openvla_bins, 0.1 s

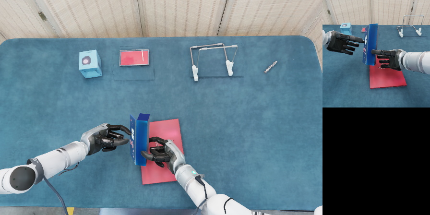R -53 129 738, -90 -41 -12, 8 -43 90, 50, tips -18 90 120, -35 135 138, -34 87 88, -48 86 75, -63 84 62. L -102 92 713, 98 -12 -15, 9 -44 89, 31, tips 8 102 114, 29 127 136, 35 91 91, 42 91 65, 60 93 55. Camera 848, -3 -38 -93

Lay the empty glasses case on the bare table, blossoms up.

128 128 128 128 128 128 76 128 128 128 128 128 128 128 128 128 128 128 128 128 128 128 132 127 129 128 128 128 75 128 128 128 128 128 128 128 128 128 128 128 128 128 128 128
